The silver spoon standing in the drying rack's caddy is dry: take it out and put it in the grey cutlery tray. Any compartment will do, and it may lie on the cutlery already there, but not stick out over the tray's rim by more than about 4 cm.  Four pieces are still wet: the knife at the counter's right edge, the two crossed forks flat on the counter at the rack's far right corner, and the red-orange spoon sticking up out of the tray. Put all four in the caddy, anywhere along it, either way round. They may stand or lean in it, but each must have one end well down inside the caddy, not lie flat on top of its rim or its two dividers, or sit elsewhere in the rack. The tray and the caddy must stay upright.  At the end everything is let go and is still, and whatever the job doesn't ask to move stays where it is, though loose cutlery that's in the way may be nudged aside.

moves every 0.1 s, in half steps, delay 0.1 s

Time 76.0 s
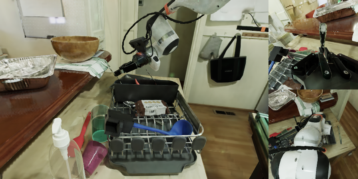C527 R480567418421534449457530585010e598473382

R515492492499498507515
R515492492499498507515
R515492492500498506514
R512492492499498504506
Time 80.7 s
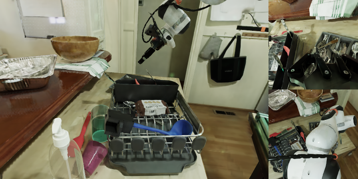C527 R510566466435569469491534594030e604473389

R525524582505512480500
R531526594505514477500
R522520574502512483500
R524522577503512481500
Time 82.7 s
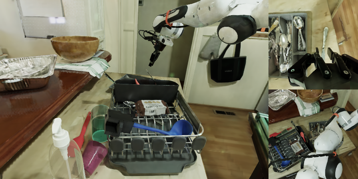C527 R532589516468595505541508591030e600504404

R505562524507510490500
R504548520505508491500
R504538517504508493500
R503532514504506493500
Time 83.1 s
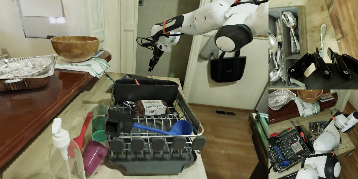C527 R532596517472596509544505590030e599509404

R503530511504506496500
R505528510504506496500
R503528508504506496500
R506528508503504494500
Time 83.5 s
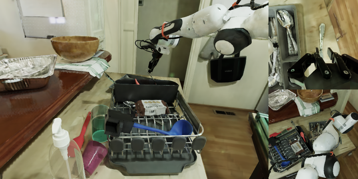C527 R532599518474596512546502589030e599512404

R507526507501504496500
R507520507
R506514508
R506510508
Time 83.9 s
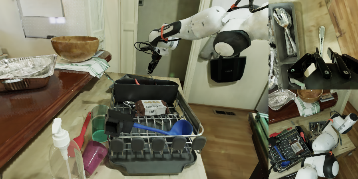C527 R532602518475596512547501588030e598513404

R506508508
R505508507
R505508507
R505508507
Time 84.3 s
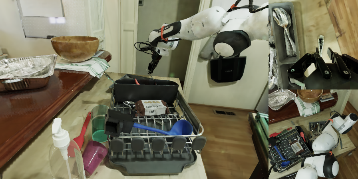C527 R533602518476596513548501588030e598513404

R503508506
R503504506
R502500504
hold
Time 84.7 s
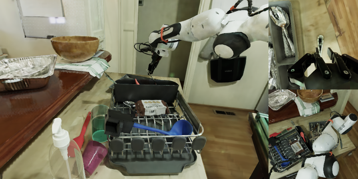C527 R533603519476596513548500588030e599515405

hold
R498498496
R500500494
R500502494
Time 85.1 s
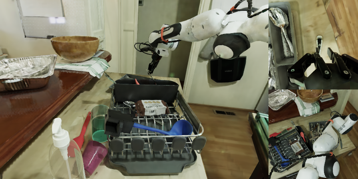C527 R533603520476596514548500588030e599515405

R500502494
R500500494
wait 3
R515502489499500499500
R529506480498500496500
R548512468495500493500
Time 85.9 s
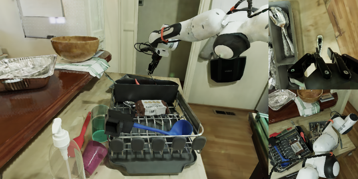C527 R533604519477596513548500587030e599515405

R558514461495500490500
R551506465498498493500
R545504468500498494500
R540506471
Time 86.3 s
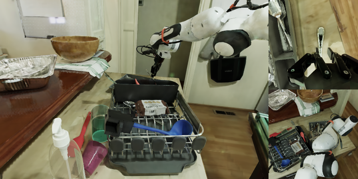C527 R539607516480597510549501587030e597512403

R537506474501498496500
R532508480
R525508485
R519508488
